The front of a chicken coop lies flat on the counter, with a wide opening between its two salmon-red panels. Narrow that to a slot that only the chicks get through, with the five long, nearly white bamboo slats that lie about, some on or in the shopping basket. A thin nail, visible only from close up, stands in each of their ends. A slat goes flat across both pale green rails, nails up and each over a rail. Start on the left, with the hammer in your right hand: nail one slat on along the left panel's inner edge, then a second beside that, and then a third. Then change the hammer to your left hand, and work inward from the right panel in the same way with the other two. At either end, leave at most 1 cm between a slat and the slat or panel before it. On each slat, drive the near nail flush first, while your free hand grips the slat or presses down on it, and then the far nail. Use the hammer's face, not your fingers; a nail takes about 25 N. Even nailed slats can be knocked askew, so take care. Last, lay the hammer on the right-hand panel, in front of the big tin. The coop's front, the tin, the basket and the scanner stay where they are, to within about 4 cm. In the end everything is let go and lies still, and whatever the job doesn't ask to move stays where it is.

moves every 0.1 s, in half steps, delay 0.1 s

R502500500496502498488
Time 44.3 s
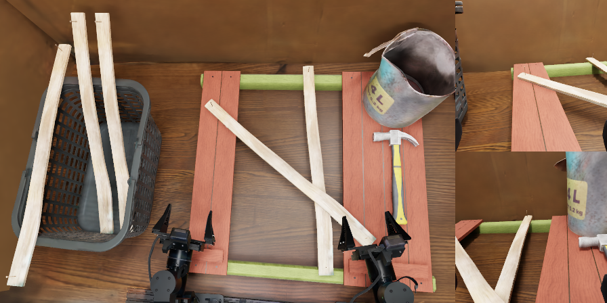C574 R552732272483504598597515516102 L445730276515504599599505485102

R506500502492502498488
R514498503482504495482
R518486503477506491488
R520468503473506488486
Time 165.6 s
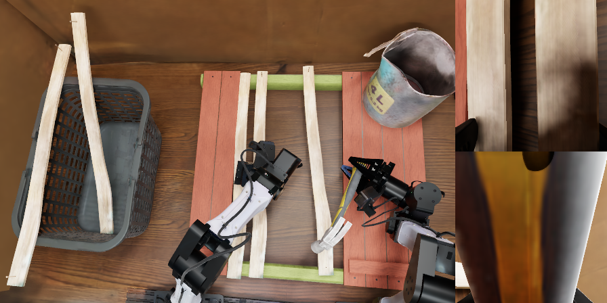C574 R544738306417501555527413542036 L480769310468583545592538496078

L462476506
L474476508
L480478507
L488478507
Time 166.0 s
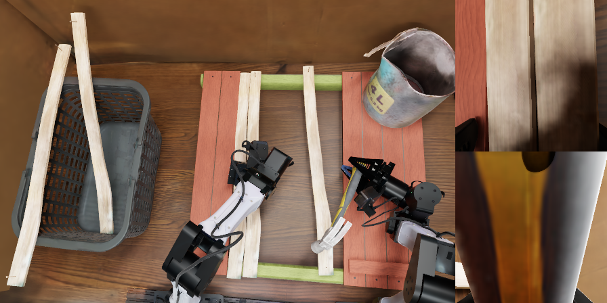C574 R544738306417501555527413542036 L477769310468584544592538495078

L488476507
L498476506
L506476506
L514478505
L520476505
L523476509
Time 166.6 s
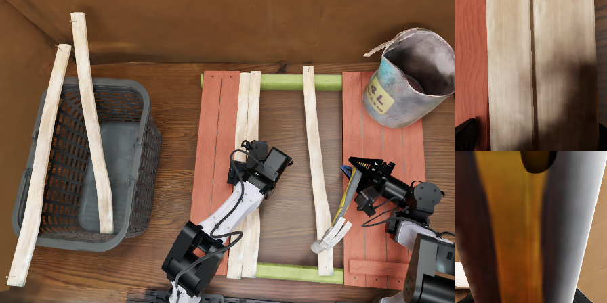C574 R544738306417501555527413542036 L477769310467584544592539495078

L529478510506498498500
L531482510506498498500
L527486508
L518494507
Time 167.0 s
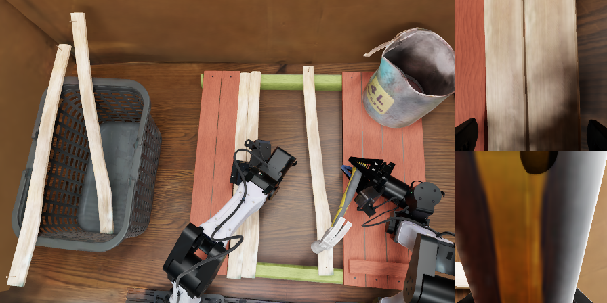C574 R544738306417501555527413542036 L480767310468584545593538495078

L510498507
L508500508
L508498508
L508498508
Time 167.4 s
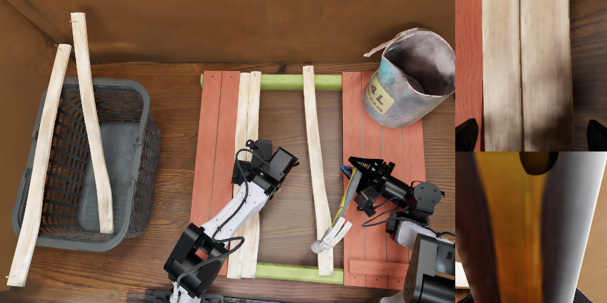C574 R544738306417501555527413542036 L480767310468583545593538496078

L506498506
L504498502
hold
hold
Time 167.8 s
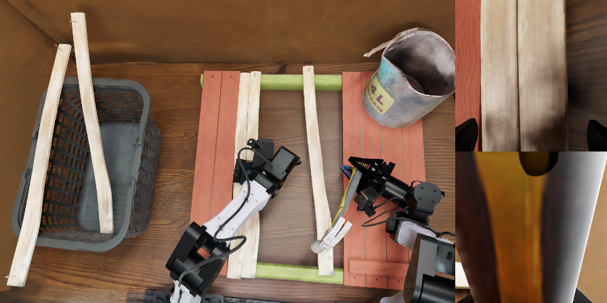C574 R544738306417501555527413542036 L481766311468583545592538496078

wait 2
L502492500
L504482500
L508466508496500496483
L511456515494500492483
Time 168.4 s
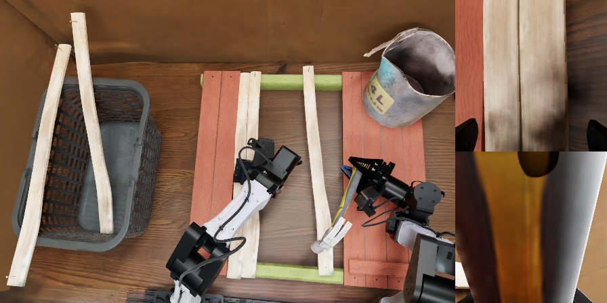C574 R544738306417501555527413542036 L481764310466583544592539496070

L514466533487498481474
L513484543476498471482
L503504554468498466473
L501512558462498460481
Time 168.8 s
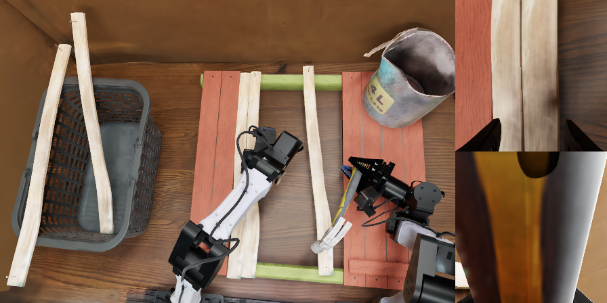C574 R544738306417501555527413542036 L483758317473589536595531496034

R492500498500498500490 L509514556461502458479
R484502497502496500490 L515514555461504456487
R463504492504494498490 L519518545468504460494
R441506489506490498490 L520524537476504463500
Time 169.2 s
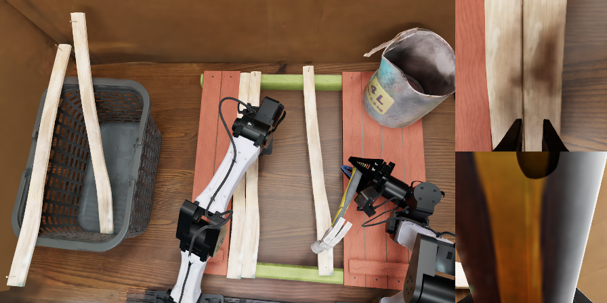C574 R543738305416501555527413542036 L482760328487598517599514496013

R425506486508488496490 L519524519484506473500
R421506487512488495490 L516522507489506479500
R423506486512490495490 L510512499493506486500
R421506487512492495490 L504506498495504490500
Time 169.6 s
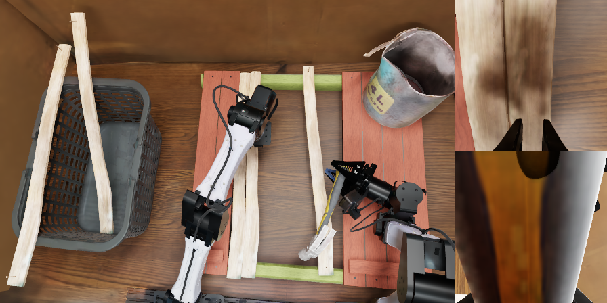C574 R530739303412500547522411541036 L484763330495599511600505494013

R423506488512492495490 L500504498496504492500
R423506488512492495490 L498504498496504492500
R425506490512492493490 L498504498496504492500
R425506490514492493490 L498504498496502494500
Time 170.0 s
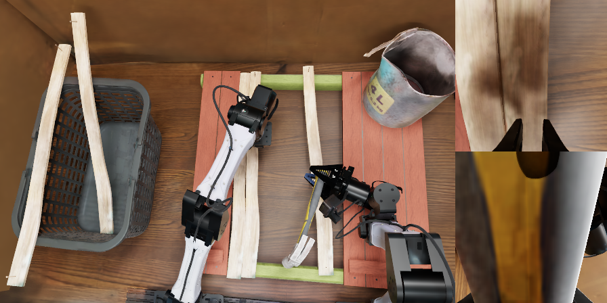C574 R517740300409500541517409539036 L484763330497599511600504494013

R423504490514492495490 L496504498496502494500
R421502493516492495490
R422498495516492495490
R422490497520492497490
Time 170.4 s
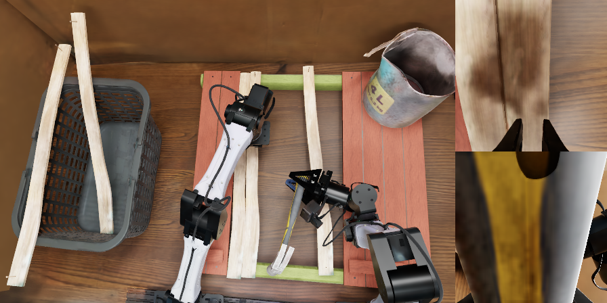C574 R505744296407503536512408537036 L484763330499600510600501493013

R424488502520492497490
R432486504518492499490
R442484505518494499490
R452482507516494499490
